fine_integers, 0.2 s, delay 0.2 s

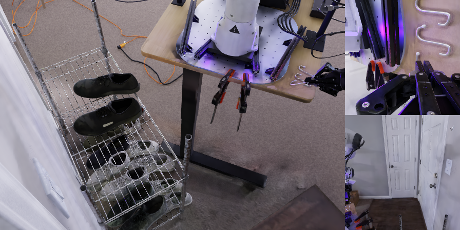R 84 298 46, -18 -79 -59, 13 57 -81, 6. Camera 947 127 863, -54 -22 -81, -38 93 0
8450,29796,4565,-2960,-26957,13753,551

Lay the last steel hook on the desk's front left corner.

8668,30337,4716,-2964,-26954,13747,2179
